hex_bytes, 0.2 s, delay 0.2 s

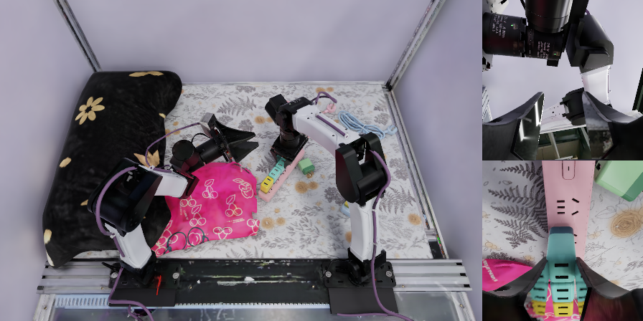R 127 889 525, 11 99 12, 80 -1 -59, 26. L 20 713 492, 87 -19 45, -24 -97 4, 43. Camera 964, -1 86 51, 100 1 0

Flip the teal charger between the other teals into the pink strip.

82F7CD71D85D81F8107E88008008008008008007DD
